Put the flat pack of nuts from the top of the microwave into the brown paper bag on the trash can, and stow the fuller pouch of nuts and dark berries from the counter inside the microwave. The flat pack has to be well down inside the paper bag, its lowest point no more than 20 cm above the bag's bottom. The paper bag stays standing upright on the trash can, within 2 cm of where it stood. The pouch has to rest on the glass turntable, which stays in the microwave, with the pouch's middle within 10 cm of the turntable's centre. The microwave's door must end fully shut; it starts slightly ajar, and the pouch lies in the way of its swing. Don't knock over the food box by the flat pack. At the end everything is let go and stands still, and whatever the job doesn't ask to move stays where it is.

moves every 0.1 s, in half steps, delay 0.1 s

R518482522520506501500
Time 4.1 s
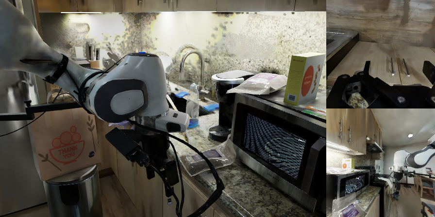C520 R497606388511599498447507585087e399497327

R538462544538512500500
R568430576568520502487
R591404598588524503487
R608390613596528504482
R617386618597530505492
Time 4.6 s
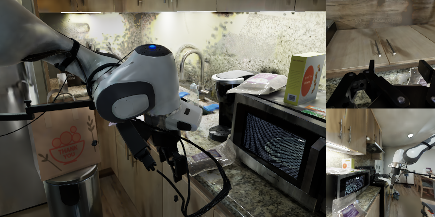C520 R510591403513590542462465585070e404496324

R621390622590530506484
R626392623586532507492
R630394625582534509487
R633396625579536509495
R638398625576538508500
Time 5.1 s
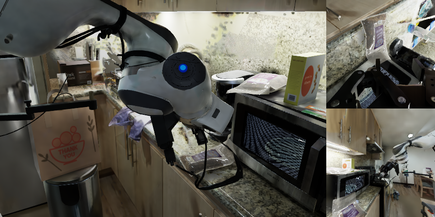C520 R528571423521557579481423561053e416495325

R641400625575540507500
R630412614565538505500
R617424602556534505500
R592444578542524502500
R570456558533518500500
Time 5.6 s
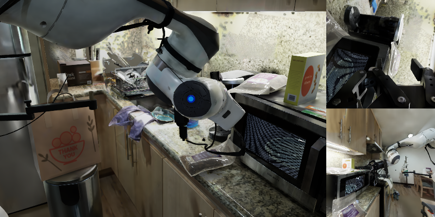C520 R547555442539523589497404526053e428496337

R548472534518510499500
R530482518510506496500
R518486508504502496500
R511490503
R508492503
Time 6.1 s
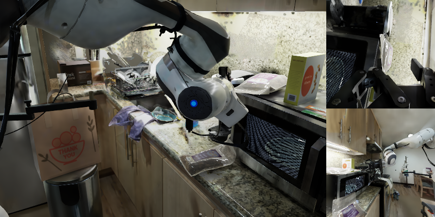C520 R552553446543517589498402520053e432497342

R507494502
R506496503
R506498503
hold
hold
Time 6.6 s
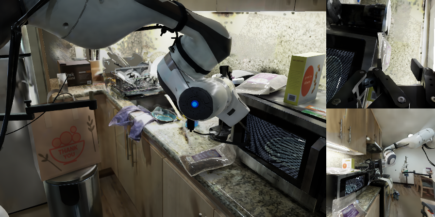C520 R554552446543516589497402519053e432497342

hold
hold
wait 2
R515514516
R531530534500498500500
R556550560500496500495
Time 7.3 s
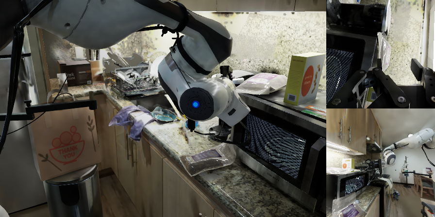C520 R554552448543515589497402518053e435499346

R578568581500496500495
R579564588499496499491
R575554589499498499495
R562534576499500499492
R550518566
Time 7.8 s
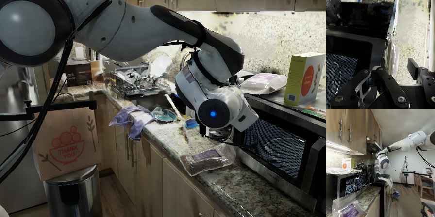C520 R565563462541515590495402519042e444505358

R532506549
R523502536
R516502520
R511502509500502506500
R508504503498502507500
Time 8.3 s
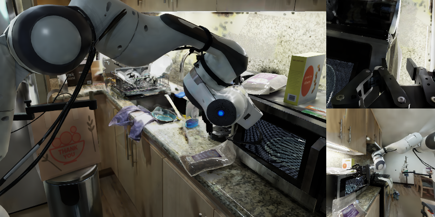C520 R569563468540514590492402518038e448509364

R506504500500502508500
R504506499500502508500
R503506497500502508500
R503506497498502507500
R501504499
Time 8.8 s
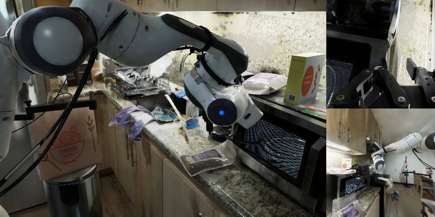C520 R569563468541514590495402518038e449509364

hold
hold
R499502499497500500462
R499502499499500499462
R499502499500500500465
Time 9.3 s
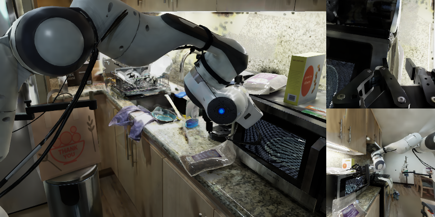C520 R570563468541516590497402519026e449509364

R497500500500500500475
R499500499500500500484
R497500500500500500493
hold
hold
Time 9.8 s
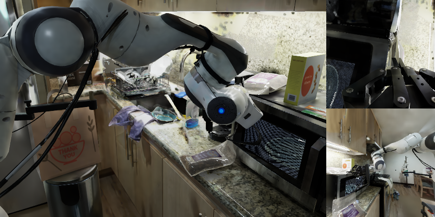C520 R570563468541516590497402519003e448509363

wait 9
R496484493
R493466487
R469446463
R444428443
R419416436504486496498
R400406440507470490497
R389400472508440485497
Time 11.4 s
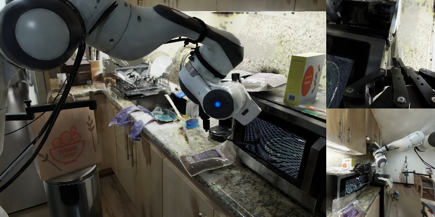C520 R563558462538519591493403523003e445505358

R387402499509418481497
R378416513499402487497
R373434517489398494497
R368454516472402499497
R369472518457406501497
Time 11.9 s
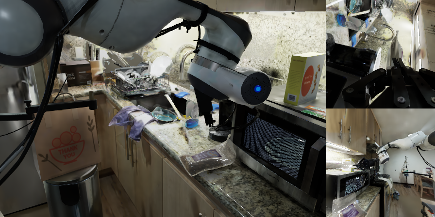C520 R537548463482523596473405518003e444503353

R375494515444414495497
R381508510434420490497
R392518510427428478497
R401520511426432468497
R413516518430436454497
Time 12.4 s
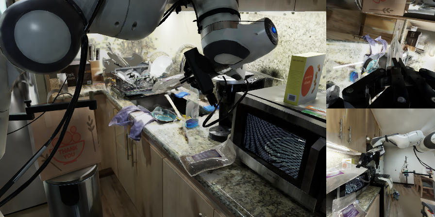C520 R509554463444565551446424537003e448508362

R423512523435438445497
R436500534446440436497
R445488546456440429497
R451472562467436424497
R454460570476430424497
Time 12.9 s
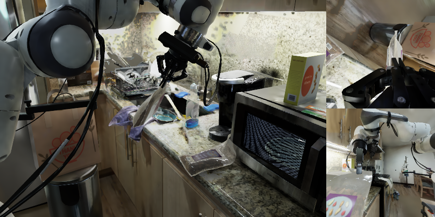C520 R494556470469595506408468524003e443514375

R452446583486422426497
R449436592491418429497
R441428601497414432498
R435420609500412435498
R424414617504408439498
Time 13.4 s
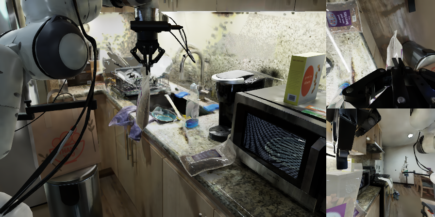C520 R480546487514599496405512472003e432517385

R412410620505404444498
R397410618505402449498
R388410615503402453498
R374416606503402459498
R369420600503404462498e447506511
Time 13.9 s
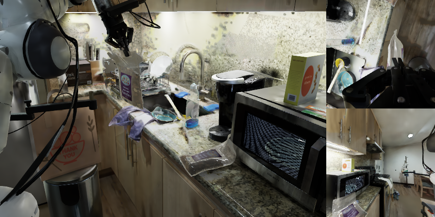C520 R460534506537592514441535428003e421518389

R360426587503404468498
R350430574501406472498
R342434556499408476498
R337436542498410477498
R332442528498410480498
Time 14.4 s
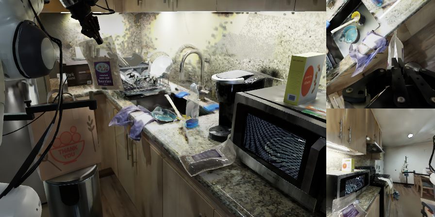C520 R429524521536586537498540408003e411518389

R329446519498412480498
R328454509498412480498
R326462504498414480498
R326472501499412476498
R325480499501412472498
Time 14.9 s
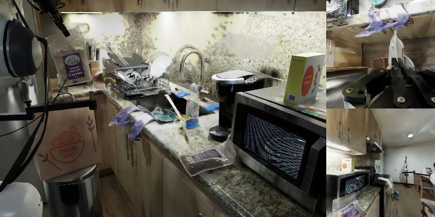C520 R394518524519584551553535423003e404517386

R346490504504420469498
R368500508505428468498
R410502509505446470498
R443502512505460476498
R477496510505478485498
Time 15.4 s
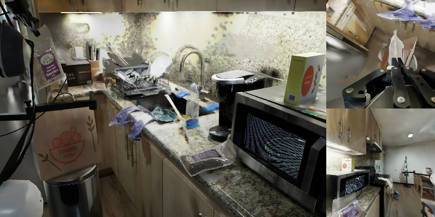C520 R367519525509581558586524454003e399516385

R497492511505488490498
R507490510504496496498
R508490509
R508490509
R508490509
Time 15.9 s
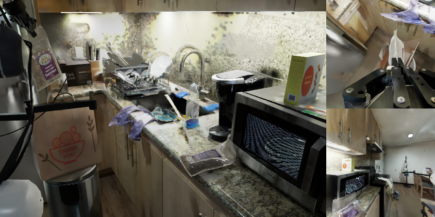C520 R366519525508580559588522458003e399517385

R507492507
R507494504
R506496503
R504498502
hold
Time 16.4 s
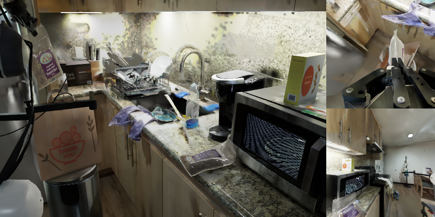C520 R367518526509579560588522459003e399517385

hold
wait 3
R500528508496498498498
R498558518492496497498
R497606532486494497498
R494644544482492498498
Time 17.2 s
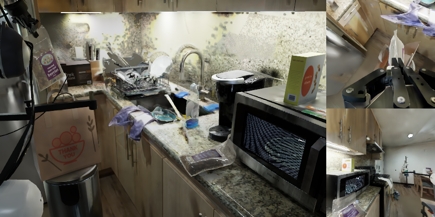C520 R367523528509581559589519459003e398519387

R491666549479492498498
R488674549480490499498
R483672543482490501498
R479666539482488501498
R475664532483490502498
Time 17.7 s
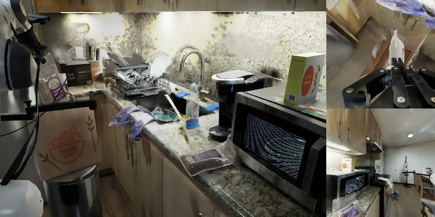C520 R366555537511586549592510462003e397528395

R473662530484490504498
R473660530486490505498
R475658529487490504498
R476648527488490505498
R479638528493492507498
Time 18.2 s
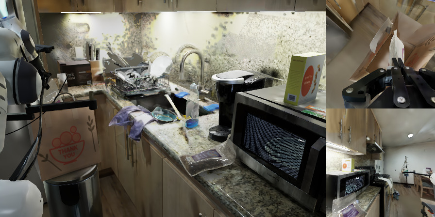C520 R362586542510590542594505467003e395539402

R485624528494494508498
R489614526494494508498
R494604522495496510498
R494596522497496508498
R496588520498496510498
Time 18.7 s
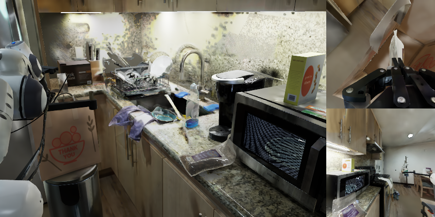C520 R361611546508591541595505471003e395551406

R498582518498498510498
R498568515498498510498
R498556513498498510498
R498538510497500508498
R496526507497500508498
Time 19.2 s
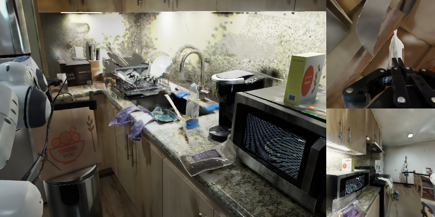C520 R362622549506591541596506472003e395557408

R494514505497500508498
R493508501497500508498
R493504501497500508498
R492502500497500508498
R493504498497502508498
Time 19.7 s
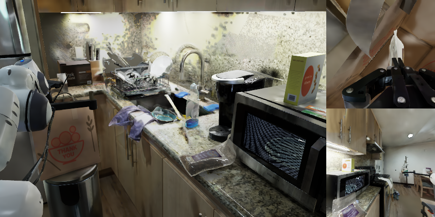C520 R362623549506591542596506473003e395559409

R493504498495502510498
R493504498497502508498
R496504498497500506498
R500504497
R499502496
R499500496
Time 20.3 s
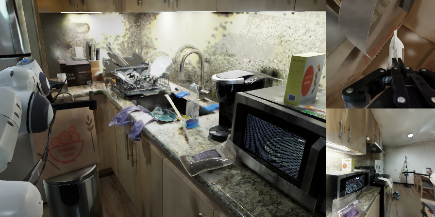C520 R361624550503591541596510472003e396560409

R499498496
hold
hold
hold
hold
hold
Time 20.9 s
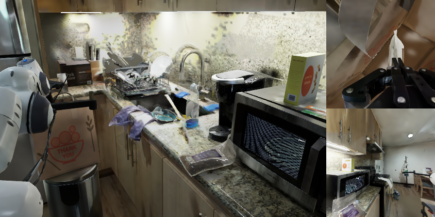C520 R361624549503591541596510472003e396560409

R501500499499500499517
R501498499500500500517
R500500500500500500515
R500506497499500499506
R500514494
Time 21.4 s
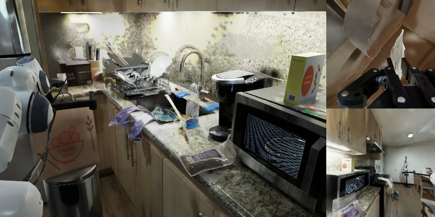C520 R361622550502591541596510472020e396560409

R500514494
R502512496
R501510499
R503508500
R503506500
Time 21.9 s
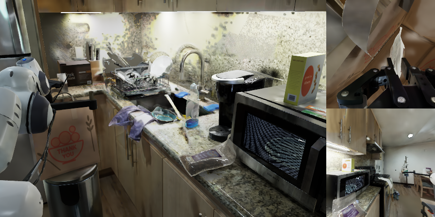C520 R361624549503592540596509472020e395560409

hold
R499470496
R497440491500502497500
R496392481500504497500
R495354472500506494500
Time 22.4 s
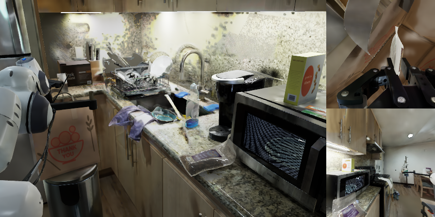C520 R360617549503591540596509472020e395557408

R500330465502508496500
R504324461502510496500
R513328458503512497500
R520338457504514499500
R523360460504514502500
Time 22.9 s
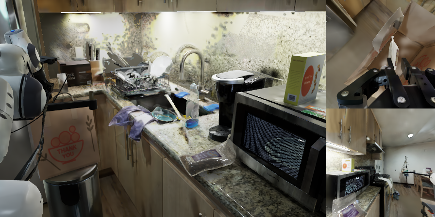C520 R360587545505590543595508471020e395546404

R521380461504514502500
R518414467501512501500
R518440472501512501500
R513470479500510500500
R510490485499508501500
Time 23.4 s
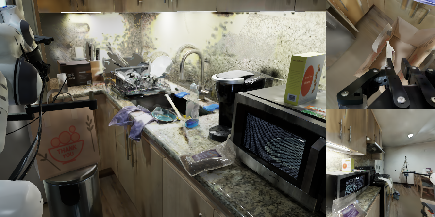C520 R362569541507589545594509468020e396537401

R508498488499508501500
R506500489499508501500
R507498490499508501500
R506496492500508500500
R506496492
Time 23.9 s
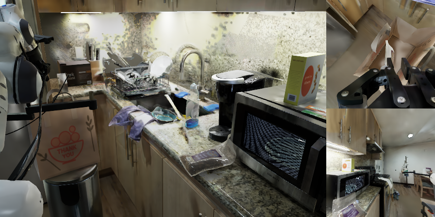C520 R363570540507589545594509466020e396536400

R503496492
R500496494
hold
hold
hold
